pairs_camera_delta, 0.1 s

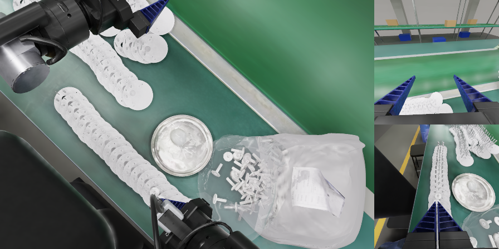R -50 160 950, -57 -38 73, 65 -75 11, 5. L -70 -264 835, 75 -55 37, 62 77 -12, 103. Camera 1002, 0 -15 -99

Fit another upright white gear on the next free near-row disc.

R: position x=-1 y=-1 z=+0 rotation rx=+0.0 ry=+0.0 rz=+0.1 grip=+13
